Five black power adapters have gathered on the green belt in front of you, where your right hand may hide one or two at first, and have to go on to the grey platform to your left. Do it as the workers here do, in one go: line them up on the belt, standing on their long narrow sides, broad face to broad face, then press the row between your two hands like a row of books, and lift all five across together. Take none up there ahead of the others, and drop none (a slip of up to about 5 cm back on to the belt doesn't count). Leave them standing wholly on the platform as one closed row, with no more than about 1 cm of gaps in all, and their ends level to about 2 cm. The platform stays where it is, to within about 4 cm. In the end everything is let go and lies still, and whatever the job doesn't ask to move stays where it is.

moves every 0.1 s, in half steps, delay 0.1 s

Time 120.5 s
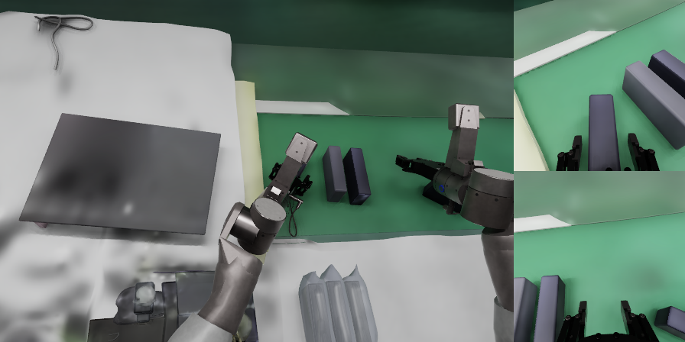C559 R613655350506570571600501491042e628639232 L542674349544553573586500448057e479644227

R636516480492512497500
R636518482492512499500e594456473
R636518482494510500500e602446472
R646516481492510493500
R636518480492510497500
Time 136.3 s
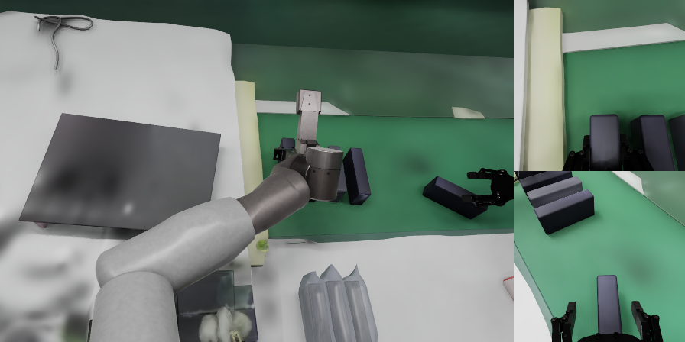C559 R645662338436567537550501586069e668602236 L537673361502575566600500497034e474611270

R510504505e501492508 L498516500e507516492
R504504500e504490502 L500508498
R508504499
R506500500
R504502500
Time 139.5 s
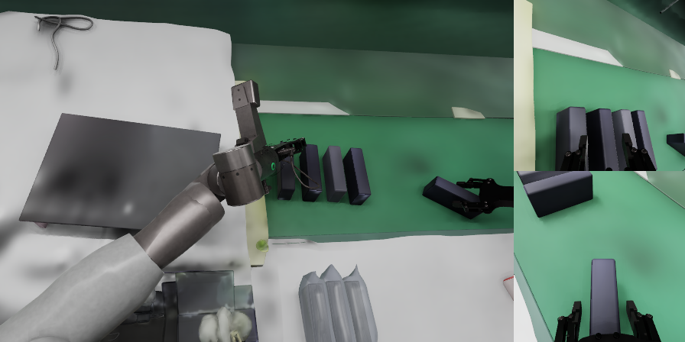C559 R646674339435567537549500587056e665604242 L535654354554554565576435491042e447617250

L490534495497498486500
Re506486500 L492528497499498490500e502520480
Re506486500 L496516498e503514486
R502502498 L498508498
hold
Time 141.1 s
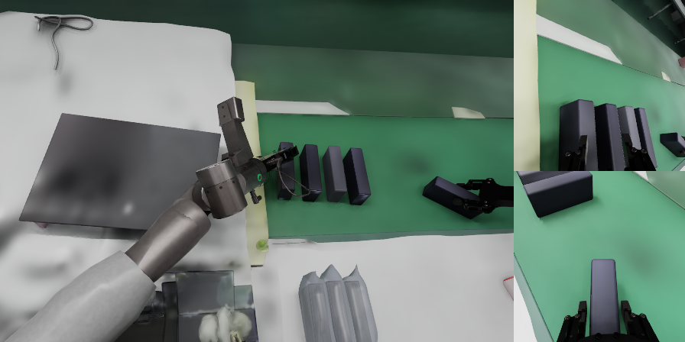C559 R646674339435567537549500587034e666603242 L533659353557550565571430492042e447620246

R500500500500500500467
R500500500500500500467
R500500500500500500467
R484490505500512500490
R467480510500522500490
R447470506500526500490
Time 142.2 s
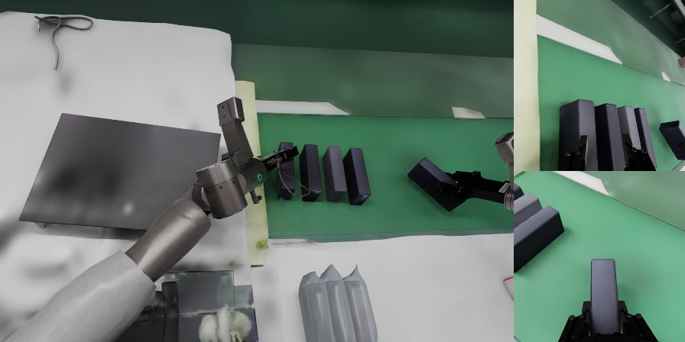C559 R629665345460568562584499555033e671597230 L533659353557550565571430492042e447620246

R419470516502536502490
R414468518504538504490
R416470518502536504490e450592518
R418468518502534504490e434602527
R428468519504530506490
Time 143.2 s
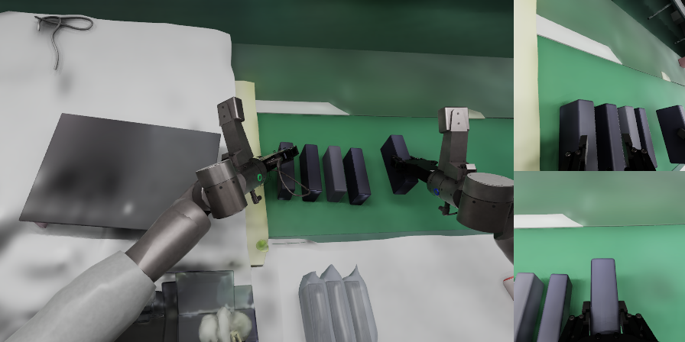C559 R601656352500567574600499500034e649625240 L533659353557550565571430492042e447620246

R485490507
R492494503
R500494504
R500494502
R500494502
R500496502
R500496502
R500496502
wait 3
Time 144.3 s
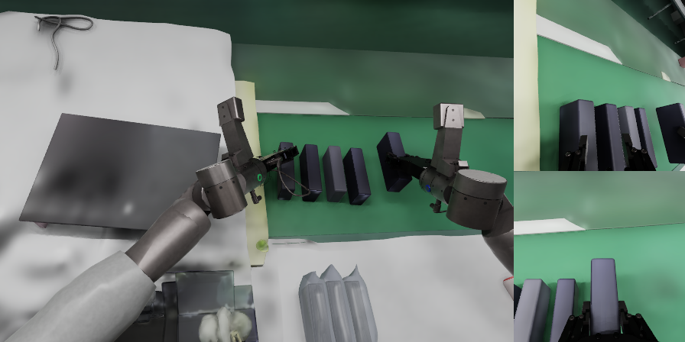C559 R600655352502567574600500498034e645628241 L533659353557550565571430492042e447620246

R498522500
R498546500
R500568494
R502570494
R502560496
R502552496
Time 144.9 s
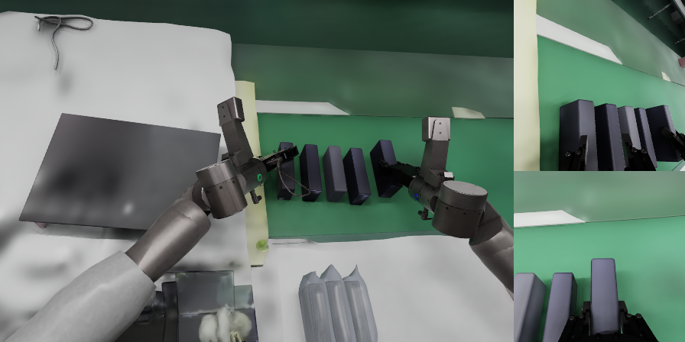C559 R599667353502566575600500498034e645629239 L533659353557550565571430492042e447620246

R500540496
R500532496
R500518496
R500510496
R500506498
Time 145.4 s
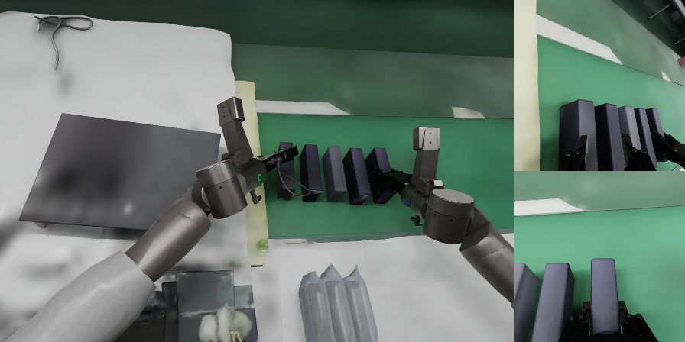C559 R599673353502566575600500498034e645629239 L533659353557550565571430492042e447620246

R500504498
R500504498
R500504498
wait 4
R500500500500500500514 L500500500500500500528
R500500500500500500509 L500500500500500500528
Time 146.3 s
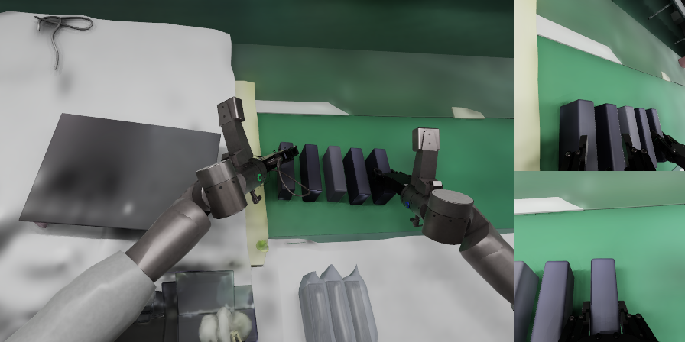C559 R599673353502567575600500498034e645629239 L533659353557550565571430492053e447620246

R500500500500500500506 L500500500500500500517
hold
hold
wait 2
R500474500500496506500 L500500498
R502446498499494514500
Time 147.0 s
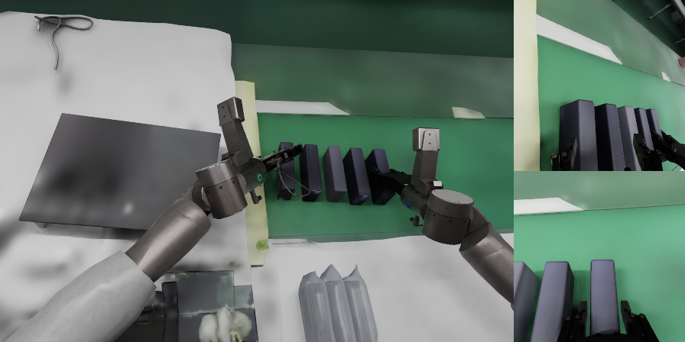C559 R598672352499567574600502499042e646628238 L533659353557550565571430492070e447620246

R512432501500494520500
R510436501500490524500
R514448499500488530500
R516458497499488534500
R522476498497488536500e528480474
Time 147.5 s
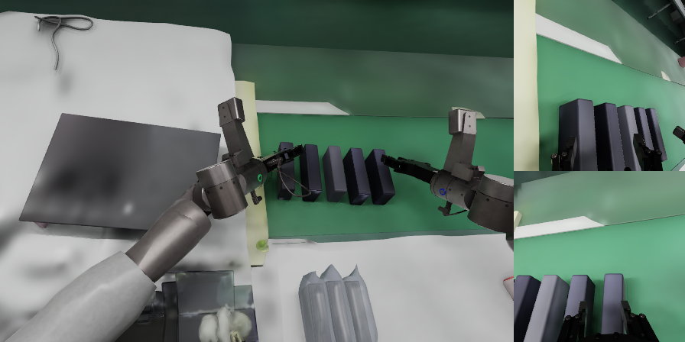C559 R599656352473564572595529510042e654622235 L534659353557550565570429492070e447620246

R522488498495488536500e522484478
R522500496491488535500
R520502498491488533500
R522506500492490531500
R518510497490490531500
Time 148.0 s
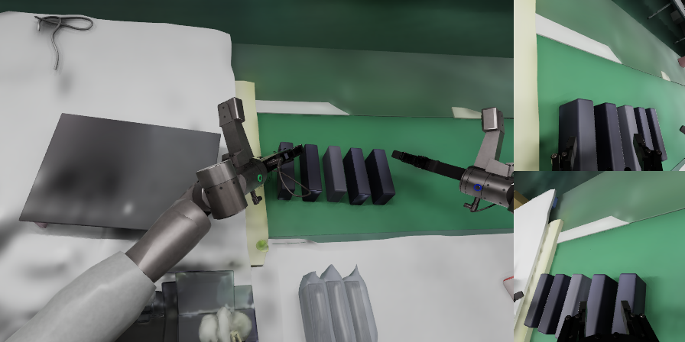C559 R601654351443553563578560520042e659618232 L534659353557550565570429492070e446620246

R516514499490490527500
R514514501492492521500
R512516501493494517500
R508516501493494515500
R506514500495496512500
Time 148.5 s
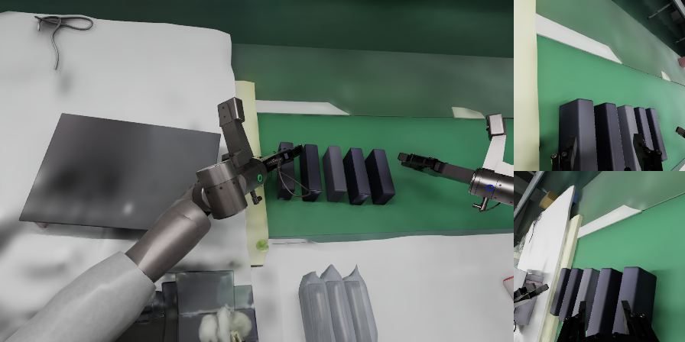C559 R603656351428543554562576521042e659617235 L534659353557550565570429492070e446620246

R504512500497498508500
R502508500
R500506500
hold
hold
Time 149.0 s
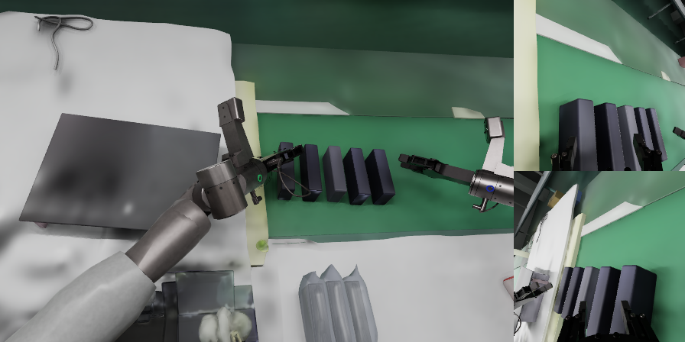C559 R604657351426541553559578521042e658618236 L534659353557550565570429492070e447620246

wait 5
R500516500500500500528 L500516500
R500532500500500500528 L500532500
R498540500498500502517 L502544498
R498538500 L504544498
R496532502 L508536499
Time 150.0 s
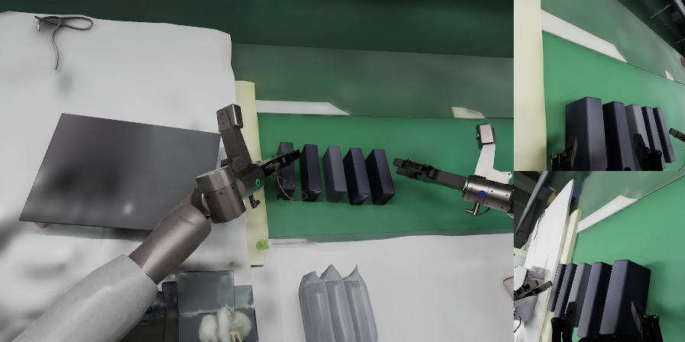C559 R603665350426541553558579520069e656619237 L533666353557550565571430492070e448621246

R492526501 L510530499
R484516503 L518518497
R480508502 L520512498
R474502502 L530506498
R466498501 L536504499
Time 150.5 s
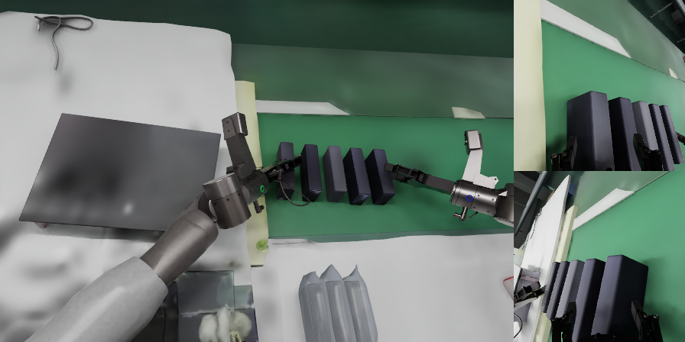C559 R599669351426541553558579520069e654622238 L537670353557550565571430493070e451624247

R462498499 L540500499e530518504
R460498499 L542500497e532518504
R462498501 L542500497
R460498501 L542500497
R460498501e478520496 L542500497
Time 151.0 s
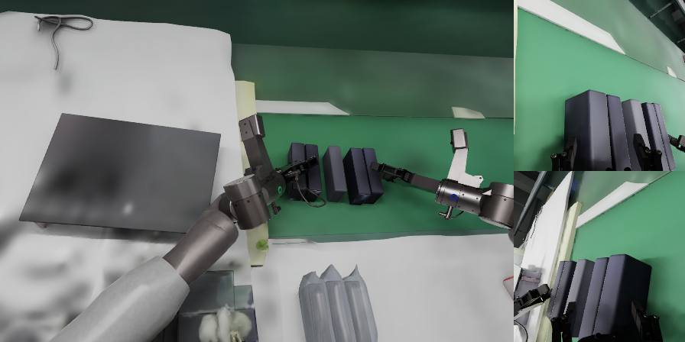C559 R590669351426542553559579520069e651624238 L546670353556550566571430493070e457626248

R458496499 L544500497
R464492495 L541494493500502498500
R470490494502496504500 L537488489500504496500
R472488494502496506500 L537486487500506494500
R469486492502496506500 L543482485501508492500
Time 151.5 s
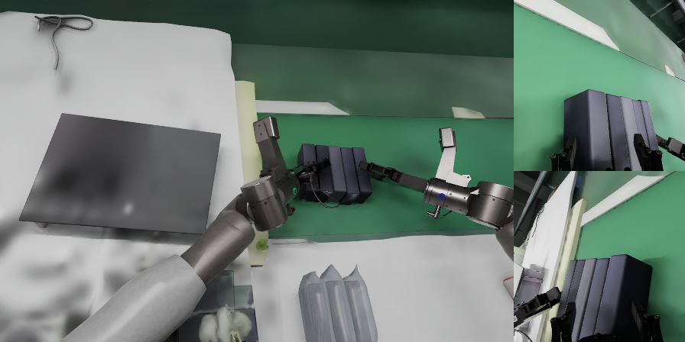C559 R585669351426541553558579520070e648627238 L552670352556550566571430493071e461627250

R469488492502496506500 L543482487501508492500
R471488492502494506500 L541482487500508494500
R471488492500494506500 L539484485500508494500
R471488490499494508500 L539484483500508494500
R471488490501494508500 L539484483501508492500
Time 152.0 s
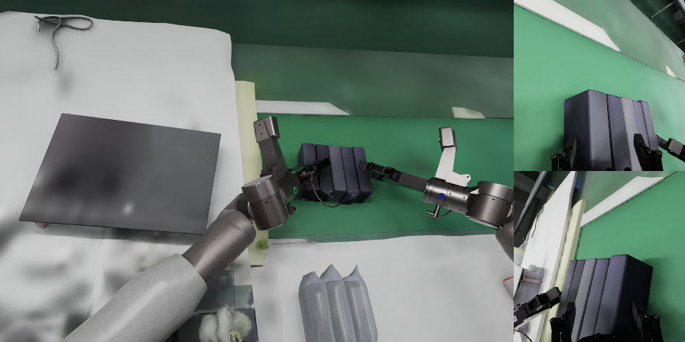C559 R585669351426542553559578520071e648627238 L552670353556550566571430494071e462628250

R471488490502496506500 L539484483501508492500
R471488490500496506500 L539482483503508492500
R471488490500494506500 L539482483503508492500
R471488490502494506500 L539482483500510494500
R471488490501494508500 L539482483500510494500
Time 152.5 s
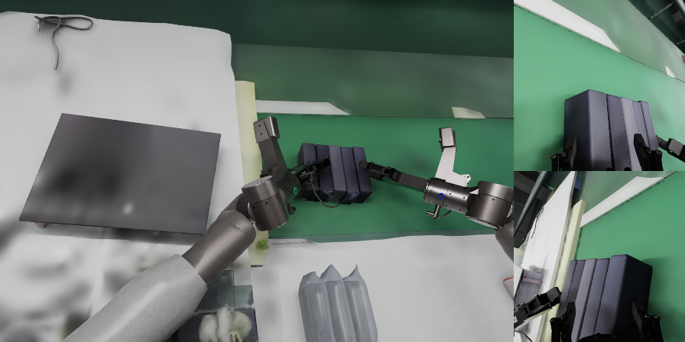C559 R585669351426542553559578520071e648627238 L552670353556550566571430493071e462628250

R471488490501494508500 L539484483501508492500e512508499
R471488490500494506500 L539484483501508492500
R469488490500494506500 L539482483501508492500
R469488490500494506500 L539482483500508494500
R471488490502496506500 L539482483500508494500
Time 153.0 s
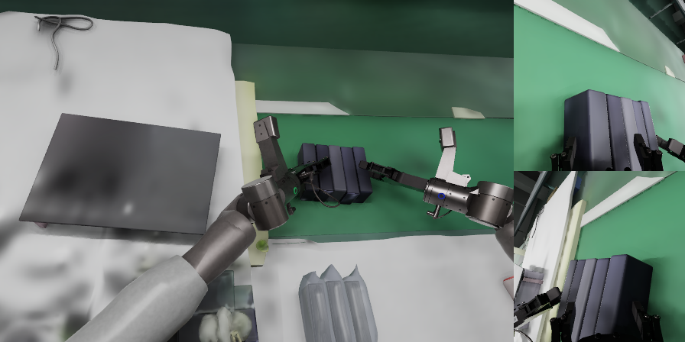C559 R585669351426541553559578520071e648627238 L552670353556550566571430493071e462628249

R471488490502496506500 L539482483501510492500
R471488490500494506500 L539482483501510492500
R471488490500494506500 L539482483501508492500
R471488490499494508500 L539482483500508494500
R471488490501494508500 L539482483500508494500
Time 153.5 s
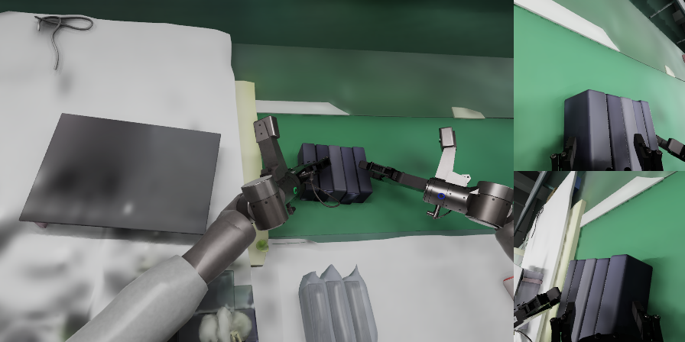C559 R585669351426542553559578520071e648627238 L552670353556550566571430493071e462628249

R471488490502494506500 L539482483501508492500
R471488490500494506500 L539482483501508492500
R471488490500494506500 L539482483501508492500
R471488490502496506500 L539482483501508492500
R471488490502496506500 L539482483501508492500
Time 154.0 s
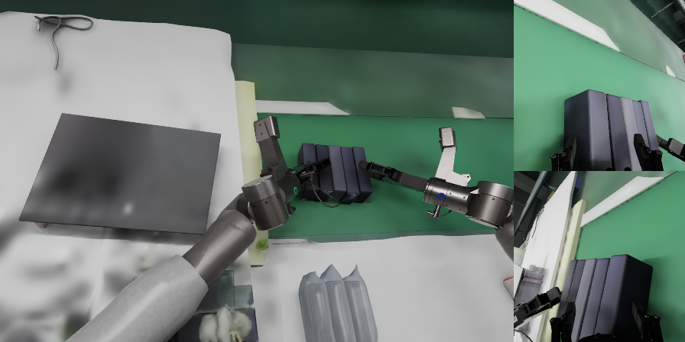C559 R585669351426541553559578520071e648627238 L552670353556550566571430493071e462628249

R471488490500494506500 L539482483501508492500
R471488490500494506500 L539482483501508492500
R471488490499494508500 L539482483501508492500
R471488490501494508500 L539482483501508492500
R471488490502494506500 L539482483501508492500
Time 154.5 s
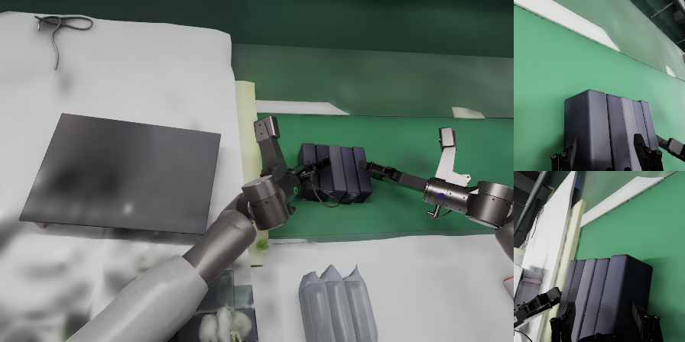C559 R585669351426541553558579520071e648627238 L552670353556550566571430493071e462628249

R471488490500494506500 L539482483501508492500
R471488490500494506500 L539482483501508492500
R471488490502496506500 L539482483501508492500
R471488490502496506500 L539482483501508492500
R471488490500494506500 L539482483501508492500
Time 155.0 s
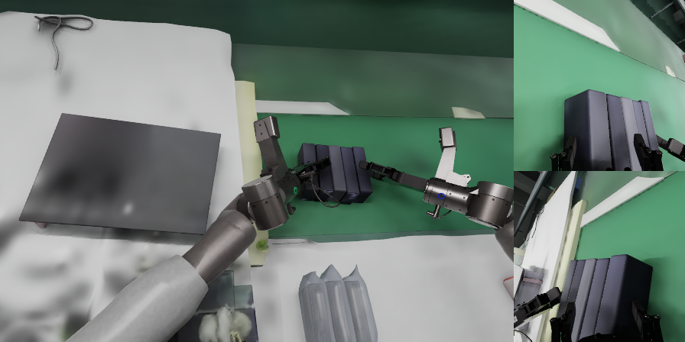C559 R585669351426541554559578520071e648627238 L552670353556550566571430493071e462628249

R471488490500494506500 L539482483501508492500
R471488490500494506500 L539482483501508492500
R471488490501494508500 L539482483501508492500
R471488490501494508500 L539482483501508492500
R471488490500494506500 L539482483501508492500
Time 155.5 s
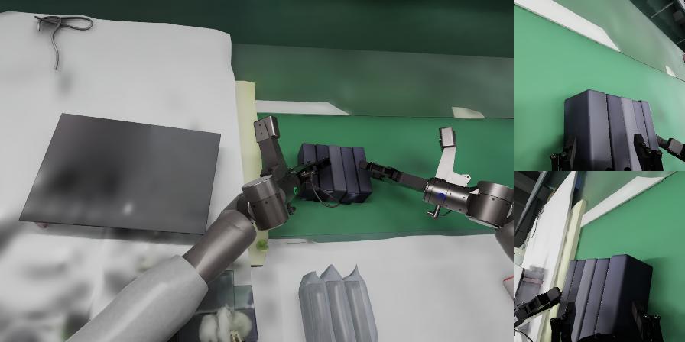C559 R585669351426541553558579520071e648627238 L552670353556550566571430493071e462628249

R471488490500496506500 L539482483501508492500
R471488490502496506500 L539482483501508492500
R471488490502494506500 L539482483501508492500
R471488490502494506500 L539482483501508492500
R471488490500494506500 L539482483501508492500
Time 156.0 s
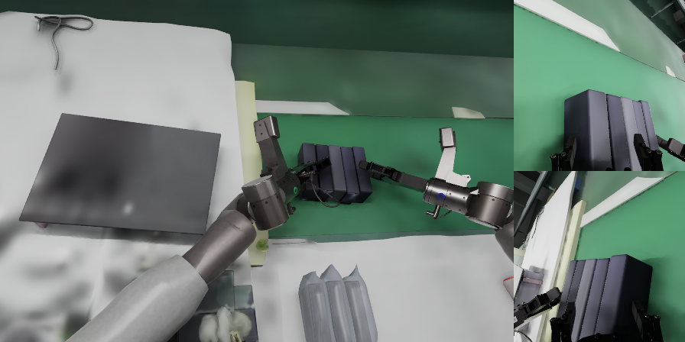C559 R585669351426541554559578520071e648627238 L552670353556550566571430493071e462628249

R463484489501494508500 L550476482503510492500
R455478489501492510500 L560470478503512490500
R451474488501492510500 L564466477503512488500
R447470488503492512500 L570462475503514486500
R443454486503490512500 L564444475503514486500
R437436485503490512500 L556428474503514486500
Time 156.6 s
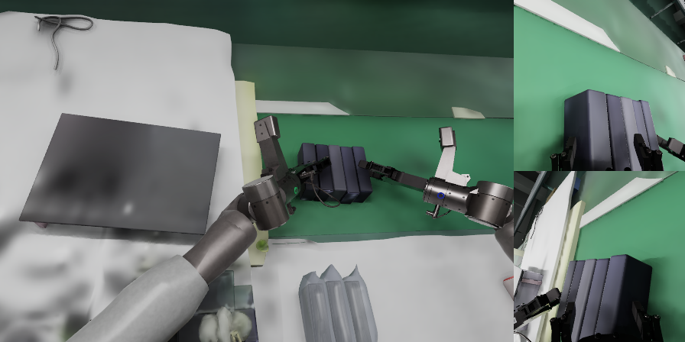C559 R584669351427543554560578519071e648627238 L552670353556551566571430494071e461628249

R429408483505490514500 L546400473505514486500
R425388482507490515500 L538380475505514486500
R421382480505490514500 L532376474505514486500
R418384476505490514500 L526378472507514486500e488496497
R410388473507488515500 L516384471507514486500e485496493
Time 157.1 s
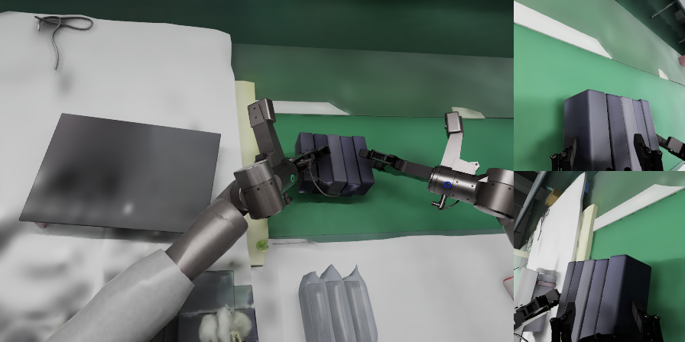C559 R578652350428543554560578518071e647628238 L546654352556552565572431494071e455625249

R404392473505488514500 L508390469505512486500
R396398470505488512500 L500398468505512488500
R392400468507488513500 L494402469507514488500
R384412465505488514500 L486414469507514488500
R378422463505488514500 L478426468505514488500
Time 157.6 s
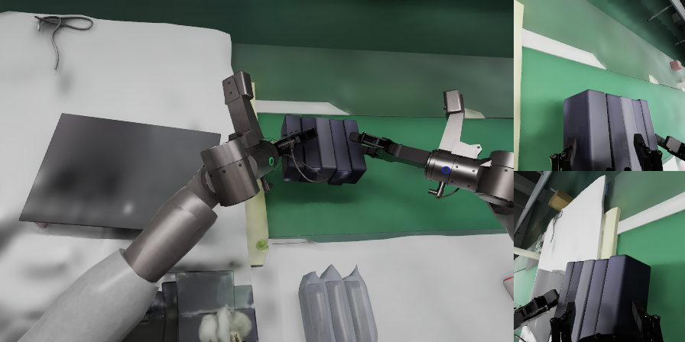C559 R564637348428543555560578519071e641631241 L531638349556551565571430493071e446621244

R375434460505488512500 L475440466503514488500
R375438460503488512500 L472446468505514488500e467490465
R373448458503488512500 L473456466505514488500e471492462
R373454458505488512500 L470462468503512488500
R373460458503488512500 L470468468503514488500
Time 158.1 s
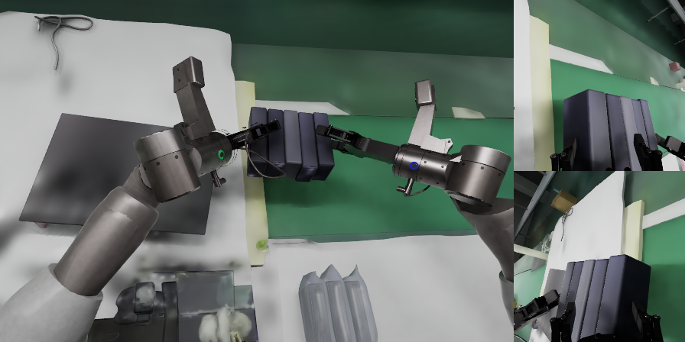C559 R543632345428542555560578519071e629634246 L511633346556551565571430493071e435615235

R373460458503490512500e429518513 L472470468503514488500
R373460456503490512500e425516510 L470474468501512486500
R373462454503488512500 L470476470501512486500
R373462456503488512500 L470476470503514486500
R373462456503488512500 L470476472503514486500
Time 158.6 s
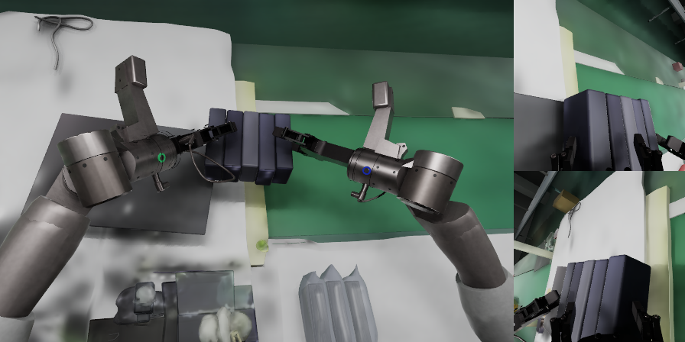C559 R522632342429542556560578518071e615637248 L490633343557550565571430491071e427608225

R373464454501488512500 L470478472501512488500e486486471
R373464452501488512500 L470478472501512488500e488488473
R375460454503488510500 L470476474503512486500
R375460454503488510500 L470476476503512486500
R375462452503488510500e454480531 L470476478503512486500
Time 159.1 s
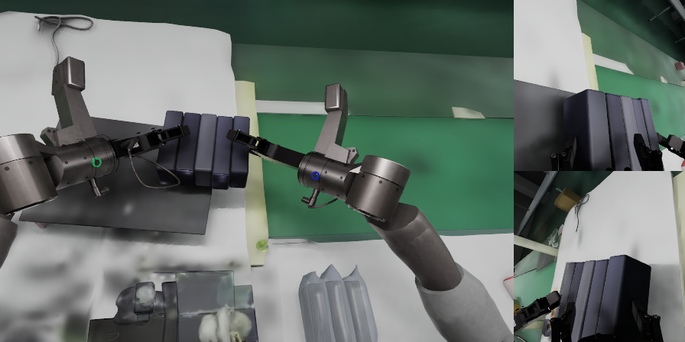C559 R501632339429542556560578518071e602636252 L469633340558551564571431491071e422601218

R375462452503488510500e457476533 L470478478503512486500
R381470453503488510500 L475486480501512486500
R385478453503488510500 L479494482501510486500
R403486457503488512500e472482520 L499502486503510484500
R421490460503488512500e488482525 L517508487503510484500
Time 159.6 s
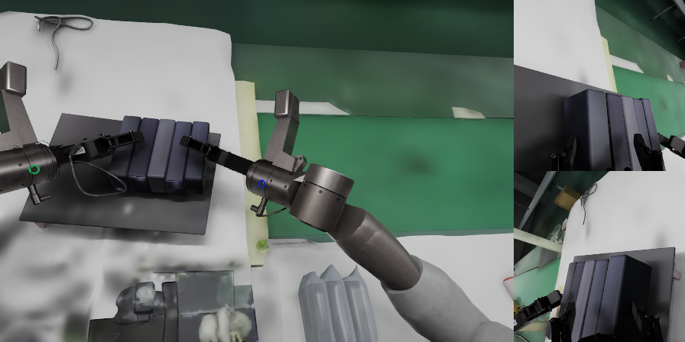C559 R482635335429541557559579517071e593633256 L449637337557552564572431491071e420597215

R440488465505488508500 L537502489503512484500e500498504
R452482468503490508500 L551494492503512482500e500498504
R464480473501490510500 L553486492503512484500
R470480474501490508500e510486523 L549488490501510486500
R478484476502492506500e518484527 L539492489501510490500
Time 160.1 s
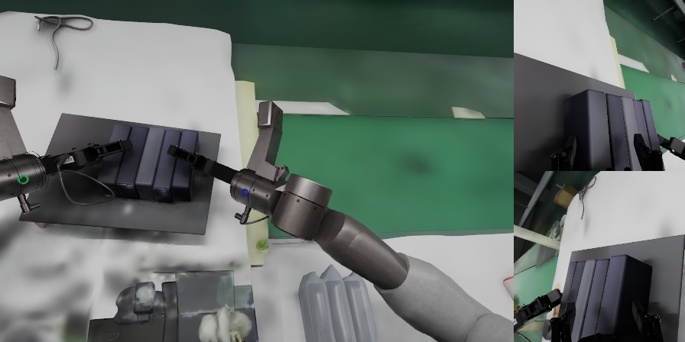C559 R479640334429542556560579516071e593631259 L447642337557552564572431492071e420596215

R485488483504492502500 L531494490501508492500
R493490487502496504500 L521494494499504492500
R498494494500498502500 L510494497500502494500
R504498496e517490515 L500498498500502496500
R510500501500500502500e523490518 L490500501502500498500
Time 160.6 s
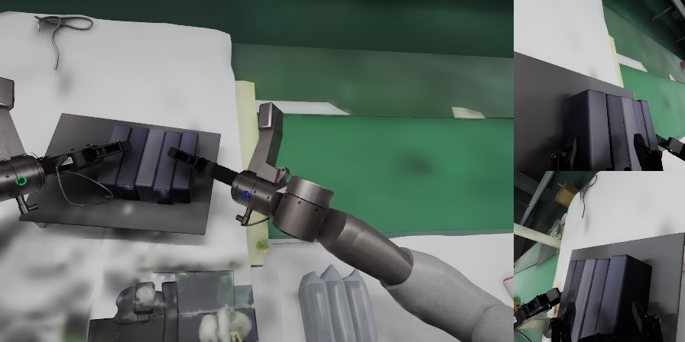C559 R479640333428542555559579518071e596629262 L447641336559550563570430491071e420596214

R508500503 L492500501
R506502502 L496502500
hold
hold
hold
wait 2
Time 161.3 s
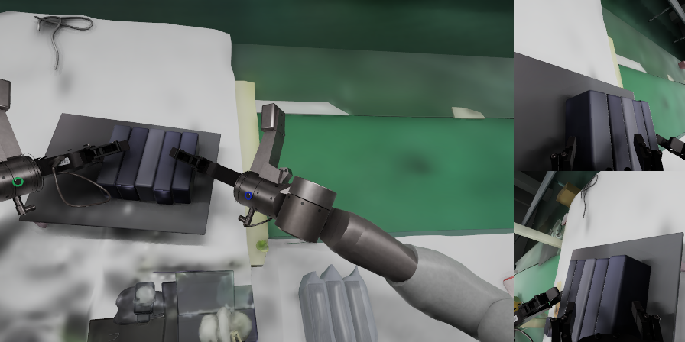C559 R480640334428541555559579518070e599628263 L446641336559550564570429490071e420595215

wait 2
R514496499 L486496501
R526494500 L474494502
R542478501 L460476503
R550462500 L452460504
R546440501 L451440506
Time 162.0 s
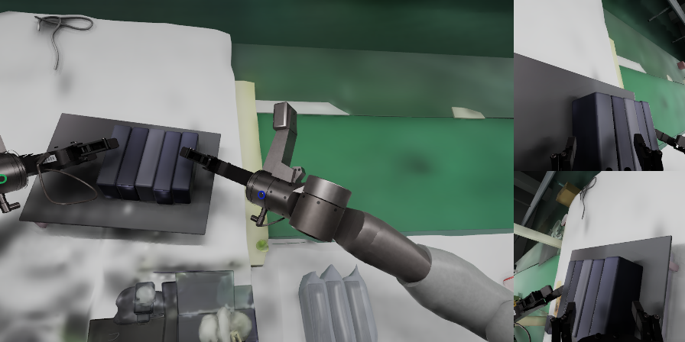C559 R487636333428541555559579518070e604628263 L439638336559550563570429490071e419594216

R540430501 L457428507
R528434502 L471434506
R520448504 L480448504
R510474503 L490472501e496482504
R504490504 L496490502e496486502
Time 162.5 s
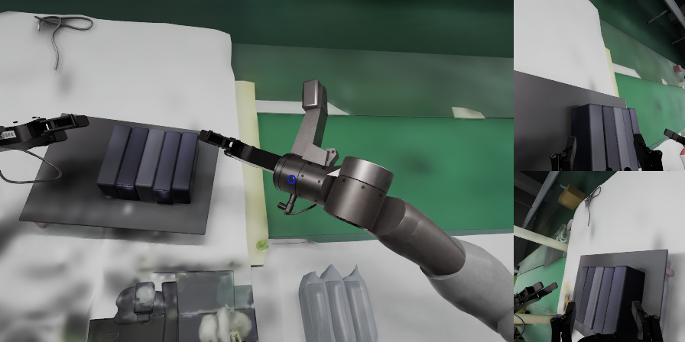C559 R493623333427541555558579518070e608627265 L432624337559549564570429490071e419591218

Re506494506
Re506494506
hold
hold
hold
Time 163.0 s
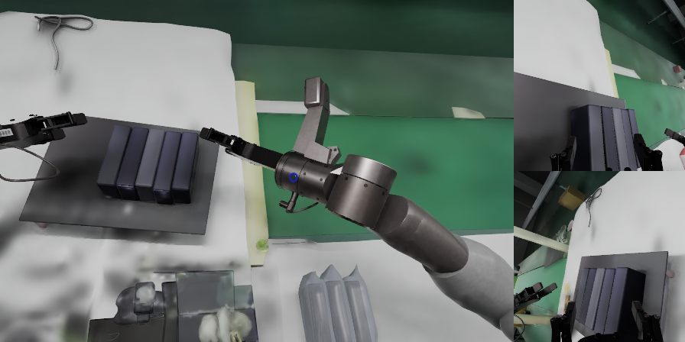C559 R494623333428541555559579518070e609626266 L432625337559550564570429490071e418590218

hold
hold
hold
hold
hold
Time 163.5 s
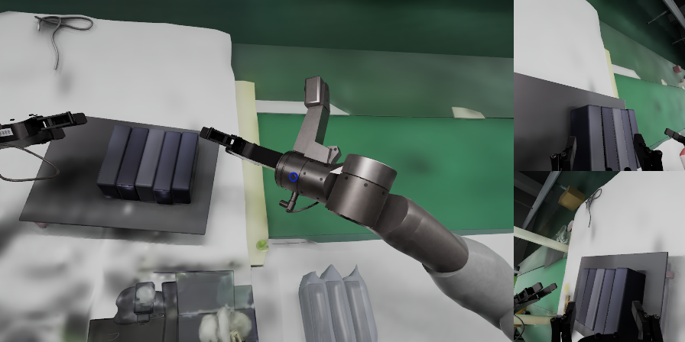C559 R494623333428541556559579518070e609626266 L432625337559550564570429490071e418590218

hold
hold
hold
hold
hold
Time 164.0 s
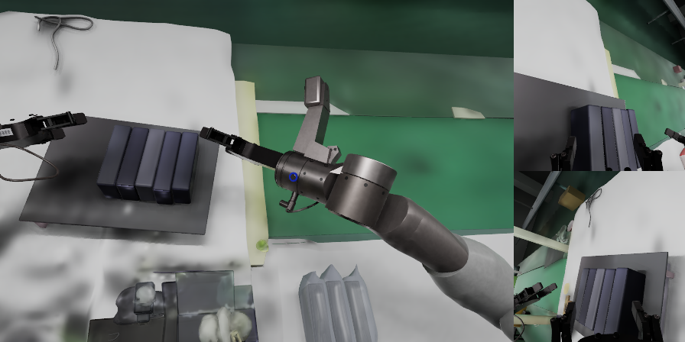C559 R494623333428541555559579518070e609626266 L432625337559550564570429490071e418590218

done
